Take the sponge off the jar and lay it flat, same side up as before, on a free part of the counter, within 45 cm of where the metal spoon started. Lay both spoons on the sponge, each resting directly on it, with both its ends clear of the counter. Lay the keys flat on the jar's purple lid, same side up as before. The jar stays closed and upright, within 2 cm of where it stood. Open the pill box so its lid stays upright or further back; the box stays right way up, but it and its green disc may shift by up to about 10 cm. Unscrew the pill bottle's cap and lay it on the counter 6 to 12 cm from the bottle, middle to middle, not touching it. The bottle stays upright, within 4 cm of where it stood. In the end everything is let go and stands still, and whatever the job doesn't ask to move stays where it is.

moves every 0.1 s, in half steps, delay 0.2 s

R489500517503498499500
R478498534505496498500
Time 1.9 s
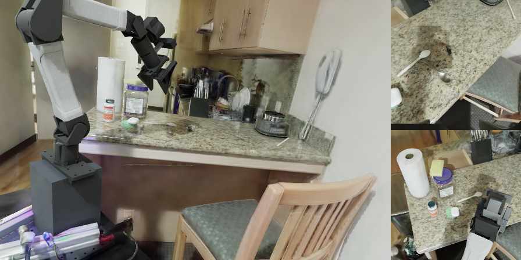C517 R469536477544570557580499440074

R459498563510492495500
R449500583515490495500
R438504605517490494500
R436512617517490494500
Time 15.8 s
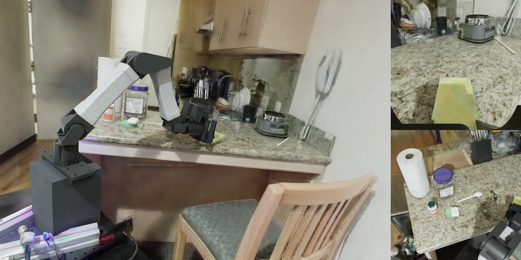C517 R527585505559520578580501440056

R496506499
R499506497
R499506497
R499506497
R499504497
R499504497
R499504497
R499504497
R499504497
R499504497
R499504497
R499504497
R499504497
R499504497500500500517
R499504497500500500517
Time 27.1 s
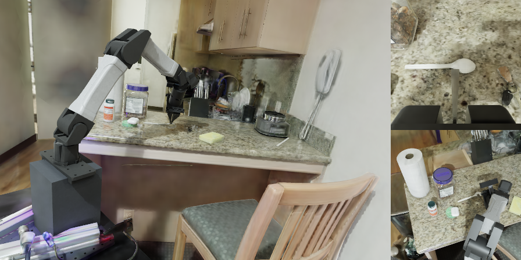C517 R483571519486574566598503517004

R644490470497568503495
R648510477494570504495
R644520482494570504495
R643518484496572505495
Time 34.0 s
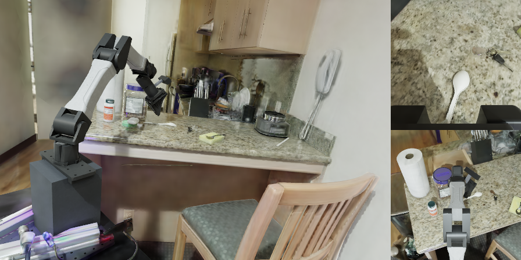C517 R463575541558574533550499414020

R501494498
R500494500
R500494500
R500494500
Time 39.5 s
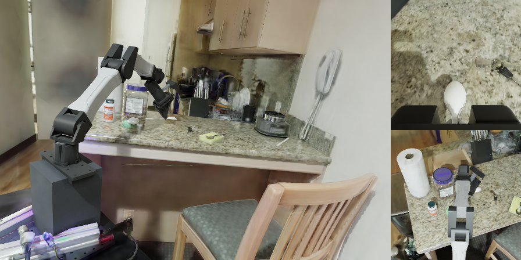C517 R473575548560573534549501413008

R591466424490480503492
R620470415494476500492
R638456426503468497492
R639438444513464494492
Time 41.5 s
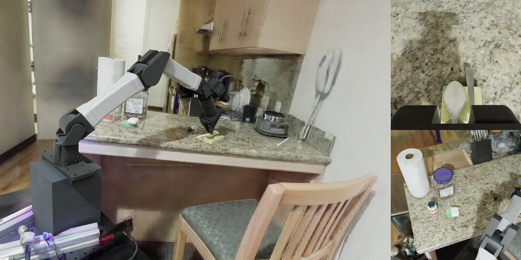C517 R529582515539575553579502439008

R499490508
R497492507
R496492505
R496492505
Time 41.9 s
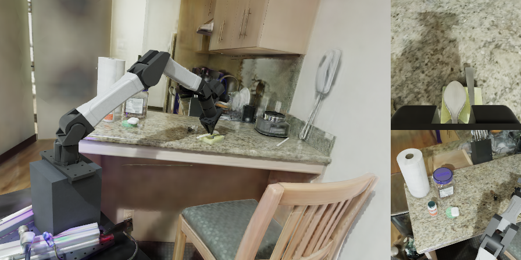C517 R529582515540574554579501439008

R499492504
R500494500
R503494499
R503494499
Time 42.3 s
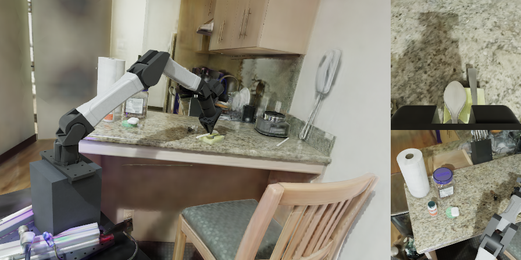C517 R529582516540574554580501440008

R503494499
R503494499
R503494499
R503494499
R501494498
R501494498
R503494499
R501496498
R500494500
R500494500
R500496500
R500496500
R500496500
R500496500500500500514
R500496500500500500512
R500496500500500500511
R500496500
R500496500
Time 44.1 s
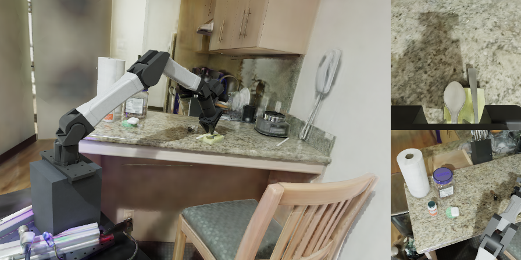C517 R529582516540574554580501440018

R500496500
R500496500
hold
R500496500
R500496500
R500496500
R500480500
R502464501
R502434501
R501414503
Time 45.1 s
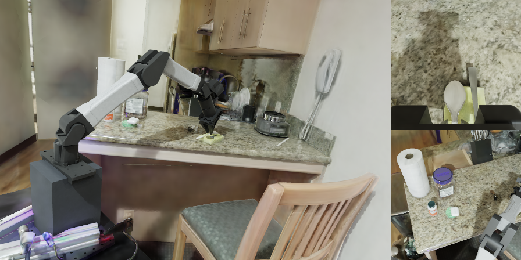C517 R528581516539575554580501440018

R489422502503496497500
R474442501505490498500
R460480498506486500500
R452512503506482500500
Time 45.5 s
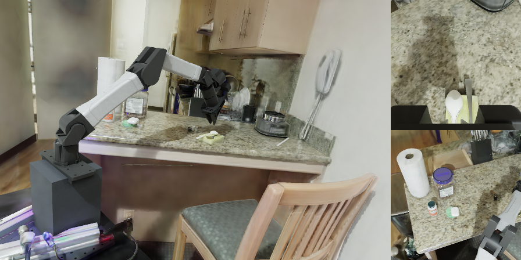C517 R529566517542571557581500441018

R455530511510480497500
R462534520511478494500
R467524526514478491500
R470508529518478487500
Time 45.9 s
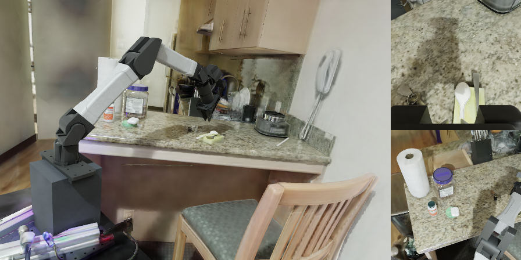C517 R521569515535571561585503447018

R471498530520478486500
R471496530521480484500
R474498529520482486500
R473504526518482487500
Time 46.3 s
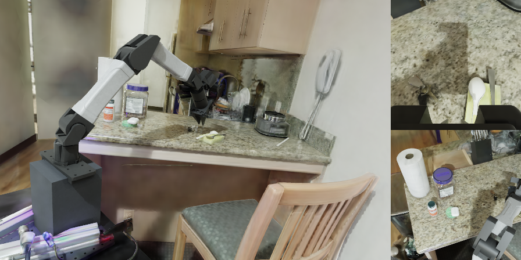C517 R515572516531567568589504456018

R473506526515484489500
R472508522514484491500
R471508521512486492500
R469508520512486492500
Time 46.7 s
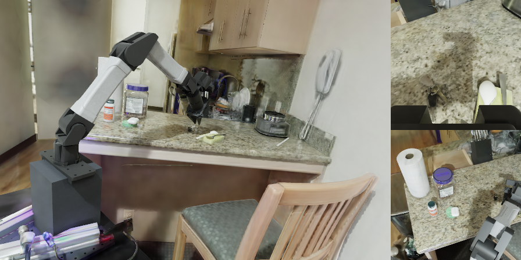C517 R511573517528562574592503462018

R467510519512488492500
R461514519509490493500
R461516519508494495500
R461516517507496494500
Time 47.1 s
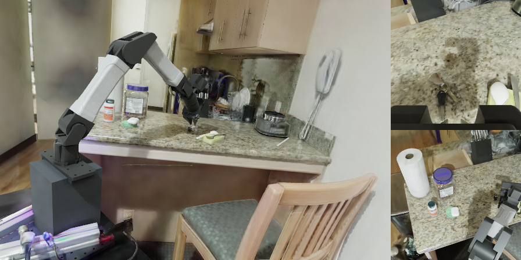C517 R506575519525558577594503467018

R475510514506498496500
R490504509504500495500
R502498505504502495500
R503500503
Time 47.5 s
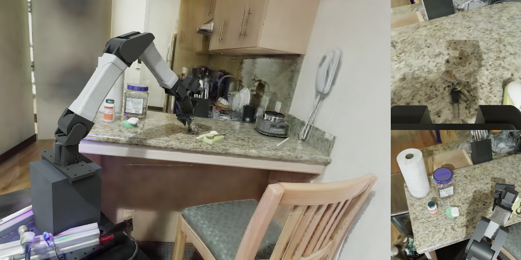C517 R500577520523557579596502471018

hold
R502504501
R500506500
R498506499
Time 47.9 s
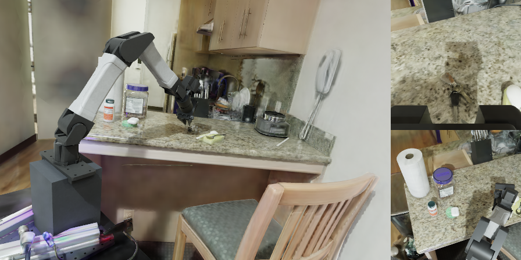C517 R501577521524556579595501470018

R497504501
hold
hold
hold
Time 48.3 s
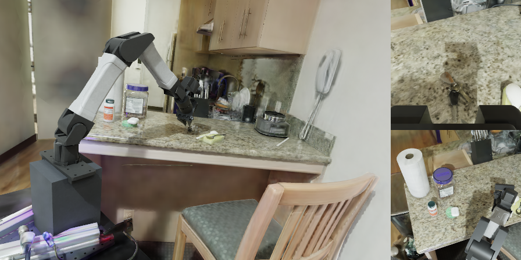C517 R501577521525556579595501470018

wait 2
R505506515499498502510
R509512531499496502510
R518518554499492502505
R521536568499488504500
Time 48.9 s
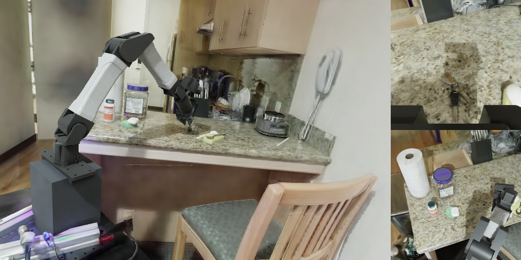C517 R501576522525555580595500470030

R510562551493490506500
R498582527489490511500
R491582507489492513500
R493570502490494509500
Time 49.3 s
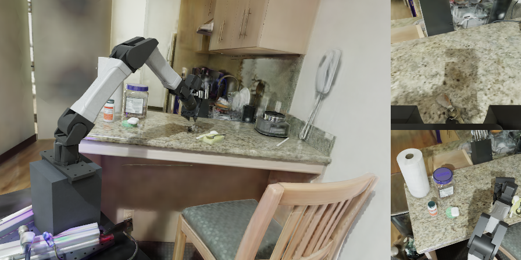C517 R505576532524551582596499472029

R495556502493496506500
R495550502494496504500
R497550501494496504500
R497552501494496504500
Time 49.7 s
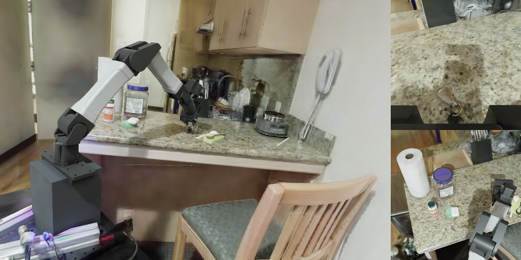C517 R505580532522553582596501473029

R496552500494496504500
R496552500494496504500
R496548500496496505500
R496548500494496504500
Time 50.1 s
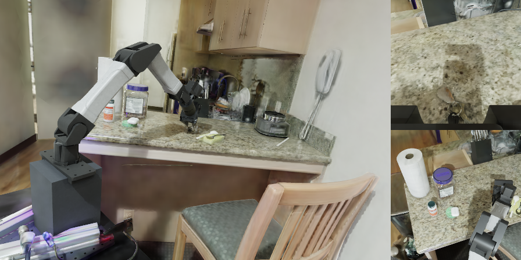C517 R505581532522553582596501473029

R496548500494496504500
R494550500493496506500
R494550498494496504500
R494542498494496504500
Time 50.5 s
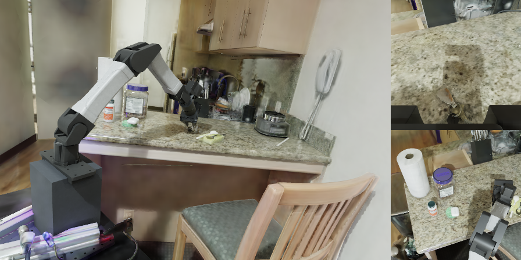C517 R505582532522553582596500473029

R497522501
hold
hold
R499500502500498500471
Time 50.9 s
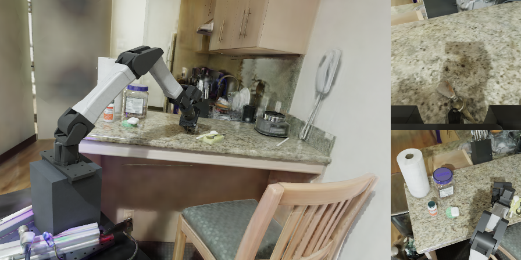C517 R504587532520555581597502474029

R500500500500500500471
R500500500499500502484
R500500500499500502486
R500500500499500502486
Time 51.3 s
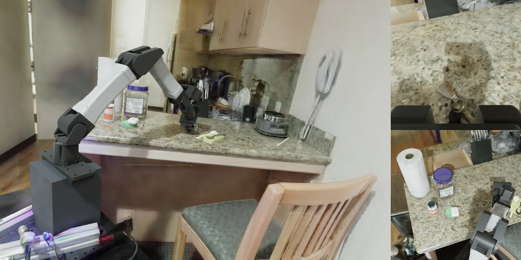C517 R504587532520555581597501475014

R499500497499500502486
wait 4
R500478496
R498456493
R499422491503502499490
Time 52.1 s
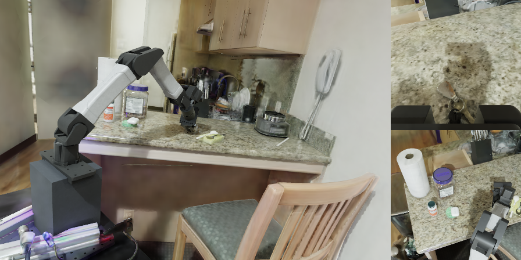C517 R504587532519555581597502476014

R500388489
R502356490508502495490
R506328496512502492490
R496316505517500489490
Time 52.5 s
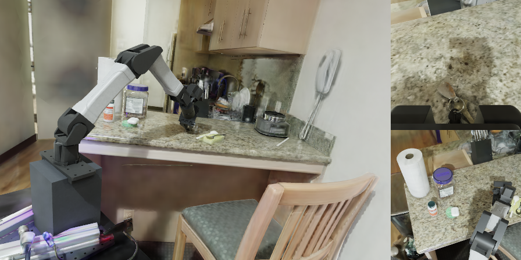C517 R502583530517560579597505476014

R482318508517498489490
R447332516514496492490
R416346528512492496490
R388352541510490497490
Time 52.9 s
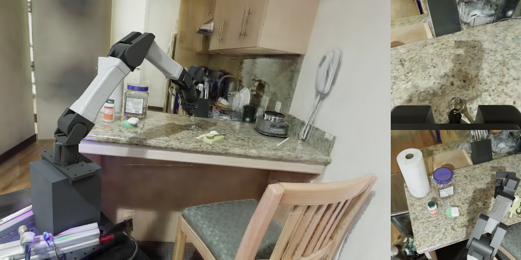C517 R502561531519555582597502476014

R378352545510490495490
R382350538512492496490
R392348531513496494490
R397348529513498494490
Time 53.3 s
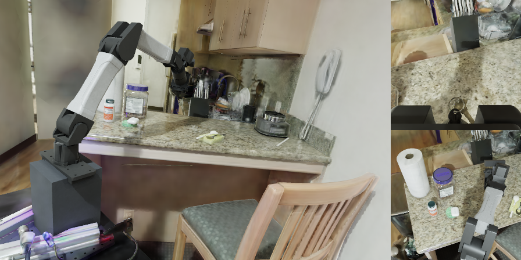C517 R481545541509553584599503487014

R397350529513498494490
R387368532512498496490
R379390535510496497490
R375432542504496500490
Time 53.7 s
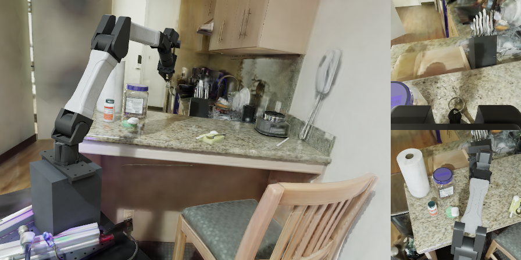C517 R463526548505548587600502494014

R374468550500498500490
R375508557495500502490
R379532559490500503490
R419560544491504501490
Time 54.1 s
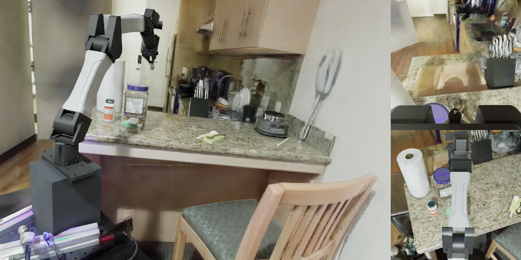C517 R438514557497544590600501503014

R457574528494508500490
R496568509496510499490
R524536505505512498490
R533482502518510498490
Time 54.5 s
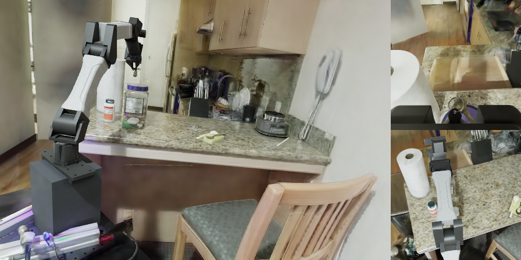C517 R423534562493556583600503507014

R535466492516510498490
R537452488519508496490
R535442488520508497490
R531444486519506496490
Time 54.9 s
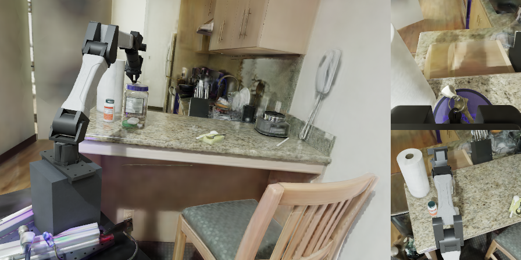C517 R426542561495559580600503504014

R530452488517506496490
R527464491514504497490
R523474492512504496490
R520480493510502495490
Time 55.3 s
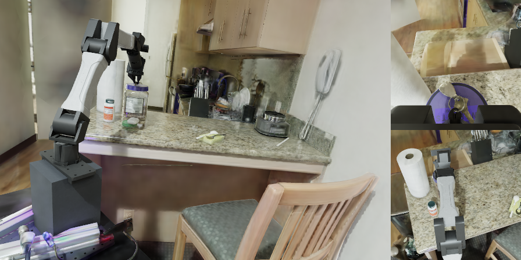C517 R428543559497559581600503502014

R517488494508502497490
R517490494506502496490
R517494494506502496490
R516494491504504495490
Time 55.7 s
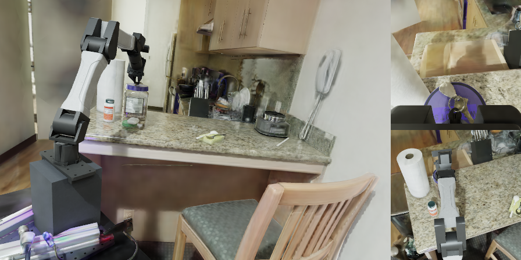C517 R429543559496557582600503503014

R516492491503504497490
R516492491
R514492491
R516492491
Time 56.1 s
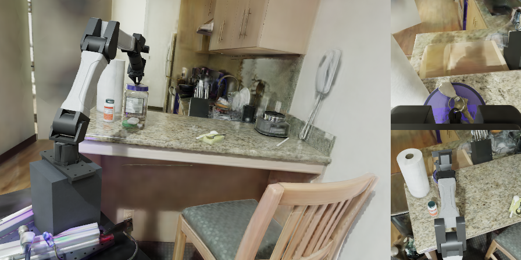C517 R429543559496556582600503503014

R516492491
R514492491
R512492492
R506490496
R502488501
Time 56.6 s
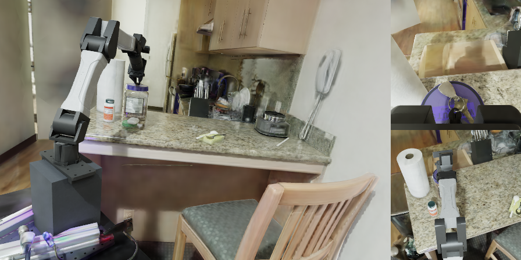C517 R430544558497557582600503502014

R499488502
R499488502
R497488501
R497488503
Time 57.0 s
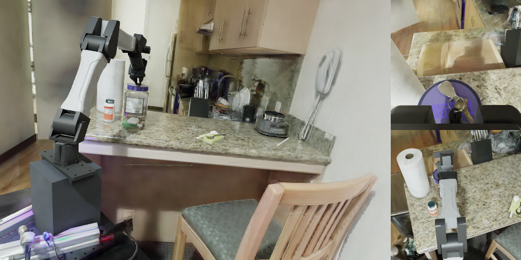C517 R431544557498557582600502501014

R497488501
R497488501
R497488501
R497490501
R499494504
R499498504
hold
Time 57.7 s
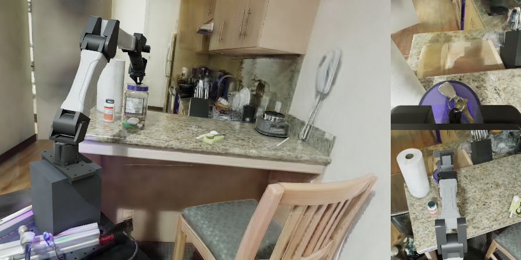C517 R431542557498556583600502501014

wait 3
R501498503500500500514
R501498503500500500512
R499498502500500500512
hold
R500508500
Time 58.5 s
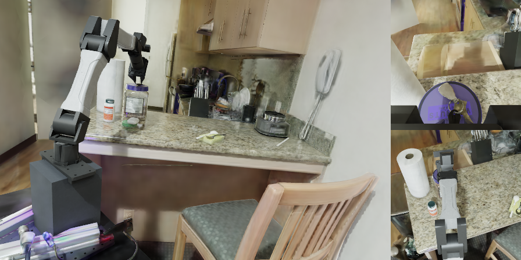C517 R431541558498555583600501501025

R501508498
R500508500
R500508500
R500508500
R501508498
R501510498
R500494500502500501500
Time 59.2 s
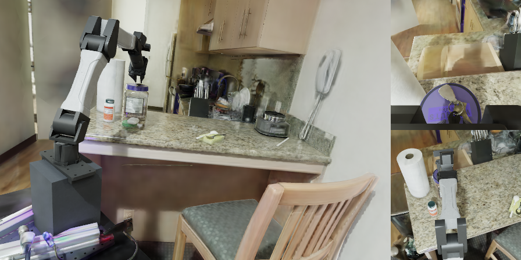C517 R431541558498555583600501501025

R498478499504500500500
R498448499509500499500
R500420500515500499500
R502406484517500500500
R501406464517500500500
R499428442511500500500
R499450429
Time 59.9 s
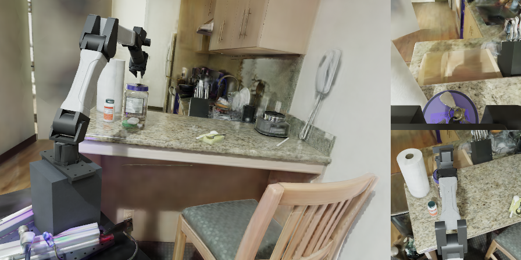C517 R431532558499550587600501501025

R501478430499500502500
R501496436
R496508432495504502500
R487514422492510503500
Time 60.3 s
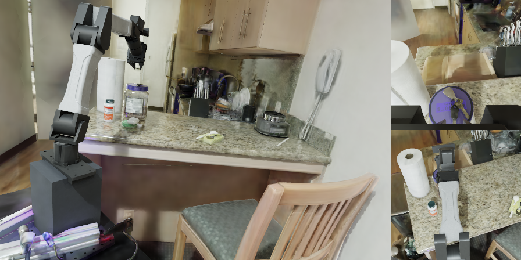C517 R431524547500548588600500500025

R469520424489528506500
R459526429486544509500
R441540441482556513500
R441556447477562515500
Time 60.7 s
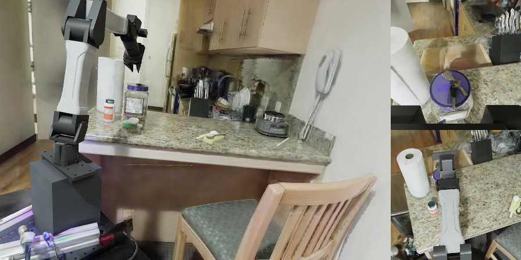C517 R429527536507553585600501491025

R454568448475570514500
R464574448473576513500
R465576452472578513500
R463576458472578511500
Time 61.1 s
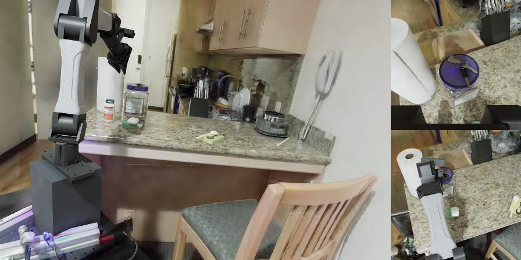C517 R416532529524562575594505465025

R460574455472576511500
R460574448472576511500
R465576459476568508500
R471578470478560507500
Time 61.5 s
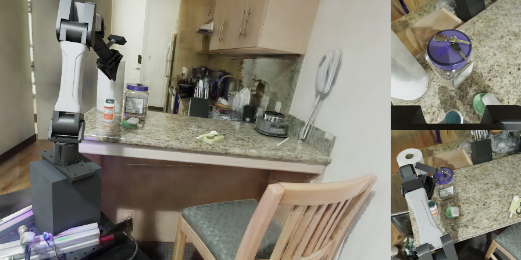C517 R406541526542572555577505436025

R487570484482542502500
R497558497489528500500
R505534498494516498500
R504516500498510499500
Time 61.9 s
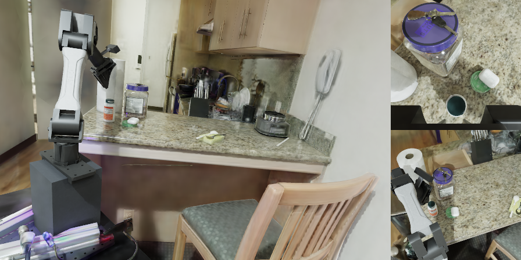C517 R402551525550578538561500420025

R501508503
R500510504
R501514503
R501518503
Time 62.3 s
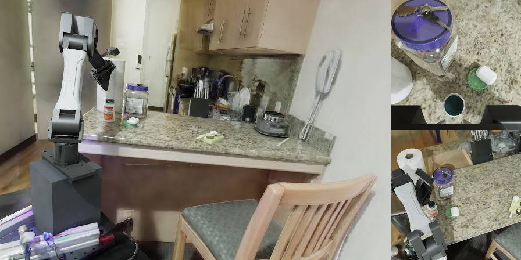C517 R402551525551578537558500419025

R501516503
R502510501
hold
hold
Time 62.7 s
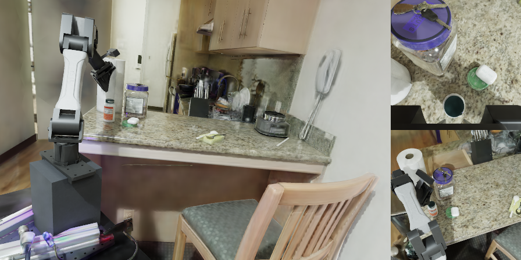C517 R403553525552578535557499418025

hold
R500498500500500500540
R500500500500500500540
R500500500500500500529
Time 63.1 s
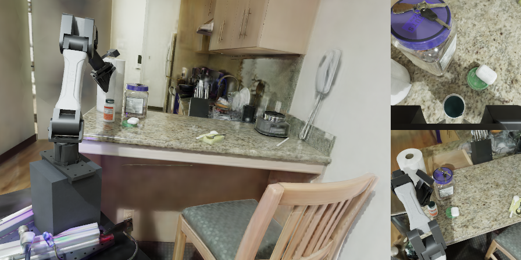C517 R403553525552578535557499418039

R500500500500500500507
hold
hold
hold
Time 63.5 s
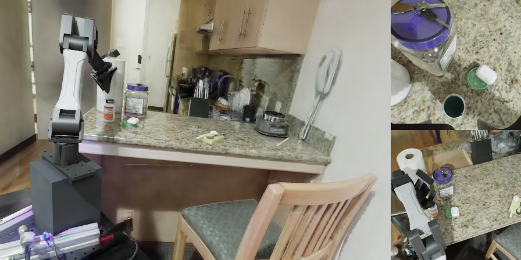C517 R403553525552578535557499418068

R508504507
R518510513
R526518521
R530524527
R526538523
R515550517
R502554511498494499500
R496548509499494502500
